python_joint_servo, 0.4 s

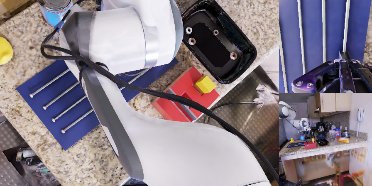R joints 5 28 7 -92 -2 119 64, 665 133 22, -4 2 -100, 80 60 -1, 3. Camera 455 200 708, 10 -19 -98, -2 -98 19
arm.servo_j([0.084, 0.488, 0.124, -1.597, -0.033, 2.072, 1.118])
arm.gripper.move(0.003)

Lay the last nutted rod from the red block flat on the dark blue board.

arm.servo_j([0.110, 0.483, 0.098, -1.622, -0.056, 2.117, 1.135])
arm.gripper.move(0.000)
